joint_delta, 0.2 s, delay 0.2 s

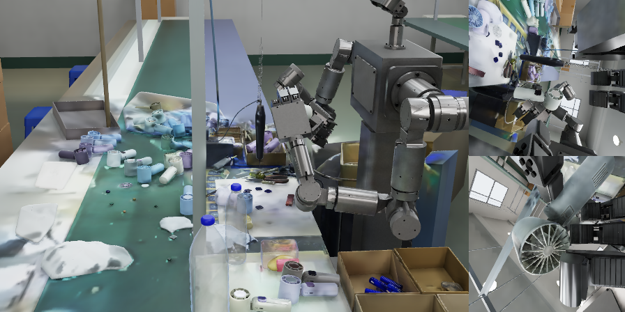R joints -78 72 -135 130 83 -80 12, 261 -78 261, 66 73 18, 75 -66 -9, 27, tips -59 -70 134, -69 -114 135, -35 -107 115, -6 -90 64. L joints -90 -91 -81 95 -138 -71 -94, 308 70 352, -35 -80 -49, 57 -59 57, 77, tips -58 69 138, -74 155 130, -52 181 130, -11 105 33. Camera 598 1772 865, -5 -94 -35, -100 6 0

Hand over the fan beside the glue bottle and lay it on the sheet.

R648583392422403433408473t500500500i500500500m500500500r500500500 L419439566371514428550503i500500500m500500500r500500499
